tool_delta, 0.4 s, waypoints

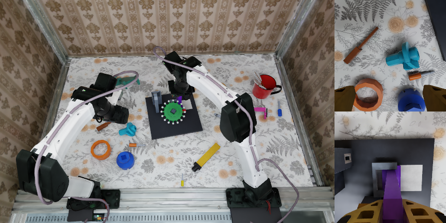R 33 851 577, -6 97 24, 98 2 18, 15. L -226 801 440, 4 96 27, 98 1 -19, 67. Camera 965, -2 87 50, 100 2 0

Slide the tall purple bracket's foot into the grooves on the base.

R502476498505502499497 L500500500500500500500
